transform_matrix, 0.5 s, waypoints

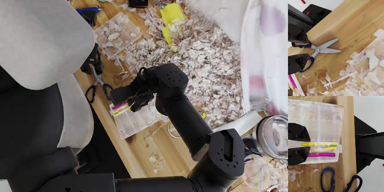R 207 -26 19, -34 2 -94, 5 100 0, 10. L 145 151 77, -8 -13 -99, 82 -57 0, 21. Camera 151 -223 943, 13 22 -97, 86 -51 0
right matrix: -0.939 0.052 -0.341 0.207 0.048 0.999 0.022 -0.026 0.342 0.004 -0.940 0.019; gripper: 0.010
left matrix: 0.566 0.820 -0.085 0.145 0.810 -0.573 -0.128 0.151 -0.153 0.003 -0.988 0.077; gripper: 0.021

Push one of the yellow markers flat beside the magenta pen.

right matrix: -0.939 0.053 -0.340 0.208 0.049 0.999 0.022 -0.025 0.340 0.005 -0.940 0.020; gripper: 0.025
left matrix: 0.564 0.822 -0.084 0.145 0.812 -0.570 -0.125 0.151 -0.150 0.003 -0.989 0.077; gripper: 0.022
